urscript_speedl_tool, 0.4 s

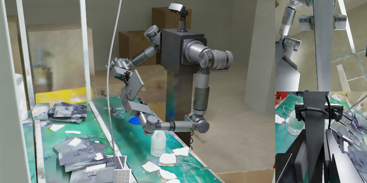R -62 617 1824, 29 30 -91, -83 -39 -39, 11. L -26 664 1700, -29 -30 91, -84 -38 -39, 80. Camera 944, 0 34 94, 100 0 0

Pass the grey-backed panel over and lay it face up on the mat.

speedl(in_tool([0.000, 0.000, 0.000, 0.00, 0.00, 0.00]), a=5) # right
rq_move(255) # right
speedl(in_tool([0.056, 0.049, -0.065, 0.00, 0.34, 0.36]), a=5) # left
rq_move(0) # left
